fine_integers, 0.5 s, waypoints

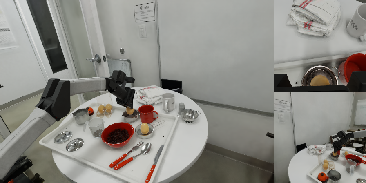R 651 -17 93, 67 -2 -74, -3 -100 0, 36. Camera 46 -511 560, 74 51 -43, 52 -85 -12
65059,-1703,9288,29240,-439,11308,3570

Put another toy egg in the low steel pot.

65065,-1640,7514,29257,-453,11322,2474
